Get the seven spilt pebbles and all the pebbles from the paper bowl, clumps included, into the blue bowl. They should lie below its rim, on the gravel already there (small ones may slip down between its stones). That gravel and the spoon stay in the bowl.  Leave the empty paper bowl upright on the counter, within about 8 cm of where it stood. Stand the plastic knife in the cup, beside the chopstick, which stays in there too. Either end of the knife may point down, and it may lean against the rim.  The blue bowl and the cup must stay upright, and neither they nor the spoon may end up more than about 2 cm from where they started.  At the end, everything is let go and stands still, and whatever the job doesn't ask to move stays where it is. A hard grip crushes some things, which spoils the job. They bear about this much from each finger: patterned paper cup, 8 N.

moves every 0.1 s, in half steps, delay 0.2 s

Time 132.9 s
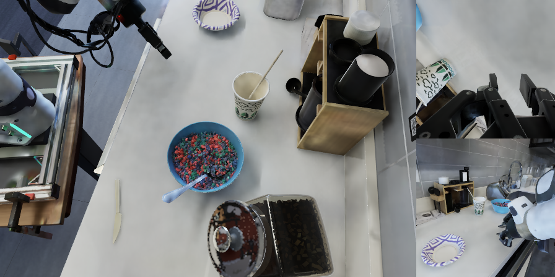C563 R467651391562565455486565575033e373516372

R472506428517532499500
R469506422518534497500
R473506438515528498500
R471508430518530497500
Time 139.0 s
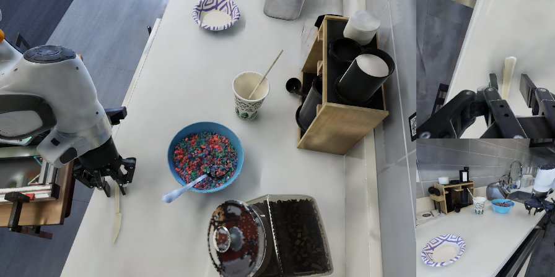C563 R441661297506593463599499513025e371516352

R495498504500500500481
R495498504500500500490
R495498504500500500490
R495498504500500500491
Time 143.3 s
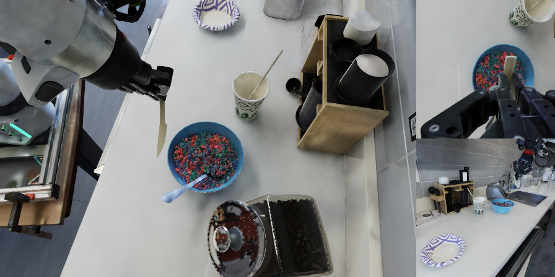C563 R480595327534589530592475470010e350516355

R568494538524516508491
R571504537522516507490
R576508541524516508490
R587508550526518504490
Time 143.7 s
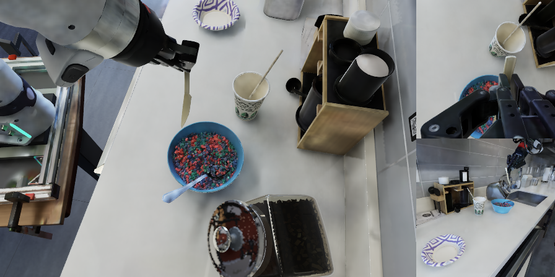C563 R489591333538584539590476463010e355515353

R574512537519516507490
R578516537517516506490
R586518540518518504490
R596518546522520502491
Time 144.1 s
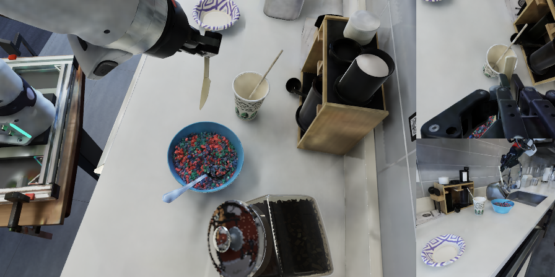C563 R498590340542578547588479457010e361515353

R579522535516516505490
R581528537517516506490
R586532540520516503490
R590532545522518502490
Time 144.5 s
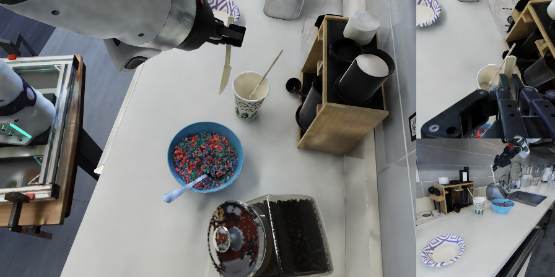C563 R507589347546571552585482450010e368515353

R578536537515514502490
R570540532512512503490
R563542528512510503490
R557540526512510503490
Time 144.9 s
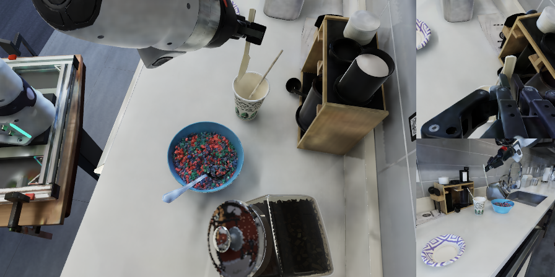C563 R517591352552564557581486443010e374516354

R550540522510510504490
R545538519507508504490
R540536518504506505490
R538534519504506505490
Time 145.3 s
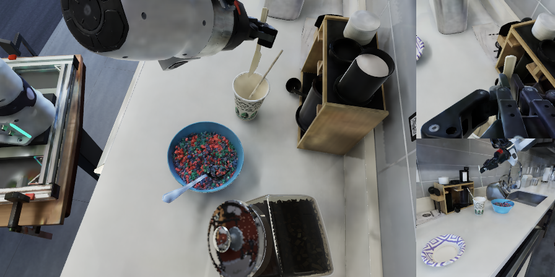C563 R522593355555559560578488439010e379517355

R536534518504506505490
R533536518504506505490
R533536518503506507490
R528534515503506507490
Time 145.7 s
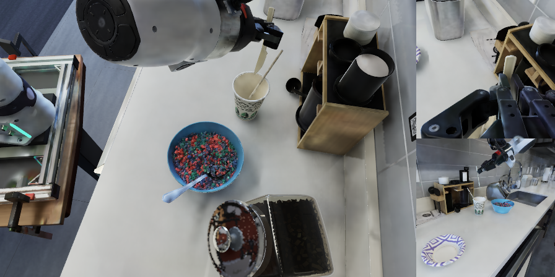C563 R524593357556556561578489438010e382517355

R523532512500504507490
R520530510500504507490
R518528509497504508490
R516528508497504508490
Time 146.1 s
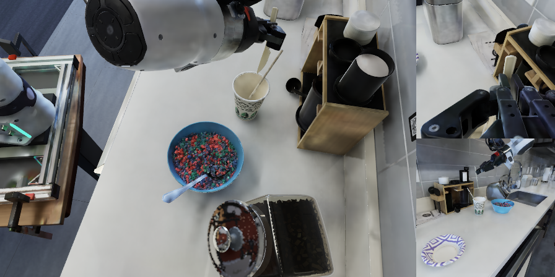C563 R526594358557555561577490437010e383518355

R516528508497504508490
R515526510499502509490
R513520506500502507490
R508510503
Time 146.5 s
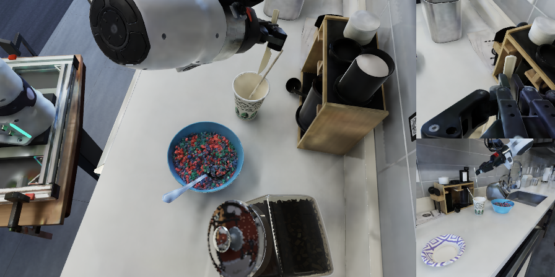C563 R527596359557556560577490437010e385518356

hold
R498496496
R495494497
R494496499
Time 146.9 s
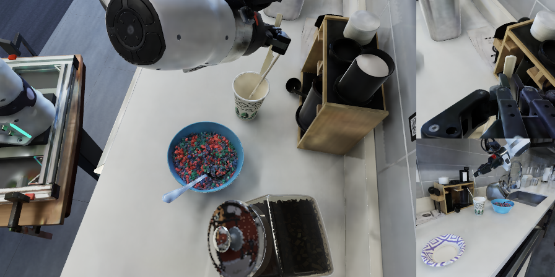C563 R529598359556557560576492436010e387519356

R492498497
R492498497
R492498497
R492498497
R491498499
R493498500
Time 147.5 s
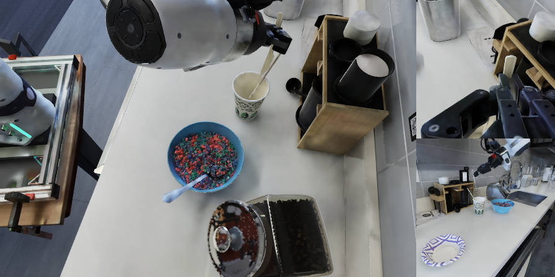C563 R529598359556557560576492436010e387519356

R493500500
R493500500
R494502501
R494502501
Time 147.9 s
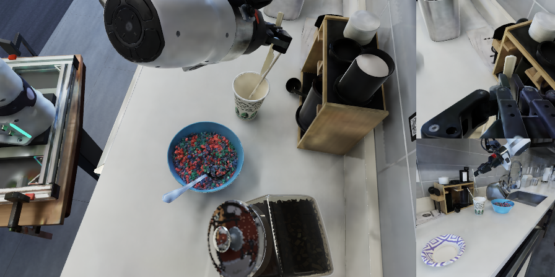C563 R529597358556558559576492436010e387519356

R496502502
R496502502
hold
hold
hold
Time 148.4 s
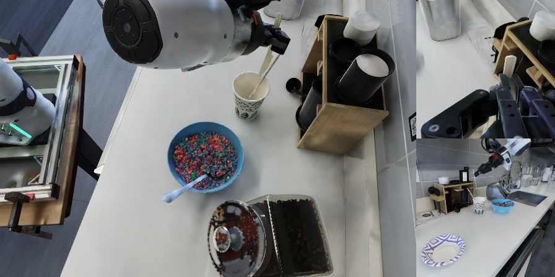C563 R528598359556558560576492436010e386519356

hold
R497522498
R493548493
R490570489
R492582486
R499588483
